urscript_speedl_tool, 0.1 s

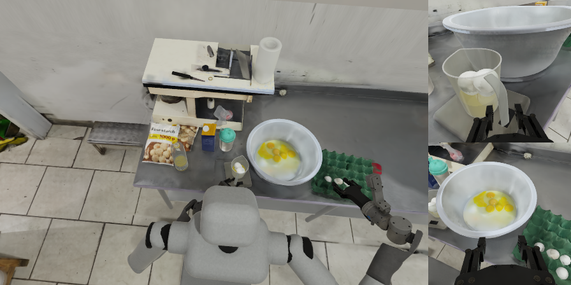R 536 933 329, -29 50 82, 94 0 33, 48. L 132 1216 428, 76 19 62, 64 0 -77, 33. Camera 1288, 1 88 48, 100 -1 0

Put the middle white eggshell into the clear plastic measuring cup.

speedl(in_tool([0.000, 0.000, 0.000, 0.00, 0.00, 0.00]), a=5) # right
rq_move(85) # right
speedl(in_tool([-0.006, 0.000, 0.001, 0.00, 0.00, 0.00]), a=5) # left
rq_move(137) # left
